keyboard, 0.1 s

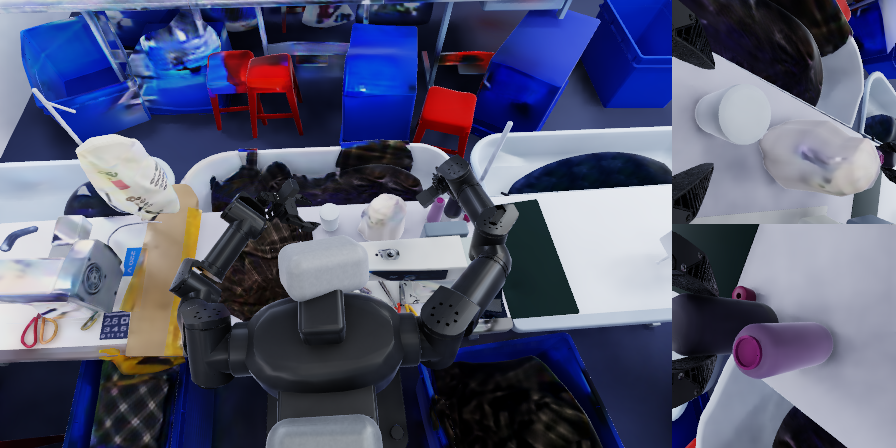R 430 1205 811, 36 91 20, -48 0 87, 56. L -92 1201 751, 73 64 26, 34 0 -94, 91. Camera 1308, -2 86 51, 100 2 0

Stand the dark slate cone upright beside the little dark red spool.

R> f2 x11 L> x1
